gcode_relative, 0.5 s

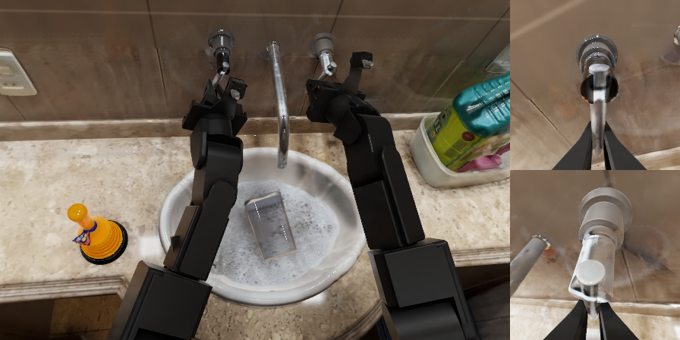R 900 -87 258, 88 32 -34, 20 -91 -36, 10. L 892 111 256, 99 5 -8, 2 -93 -38, 10. Base. Camera 429 110 794, 46 -12 -88, -6 -99 10

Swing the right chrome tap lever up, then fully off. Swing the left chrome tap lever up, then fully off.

T1 G91 G1 X-0.4 Y-17.3 Z-4.7 A-22.1 B-0.9 C-0.2 S3.9
T2 G91 G1 X0.5 Y-20.9 Z-2.2 A-22.1 B-0.5 C0.1 S4.0
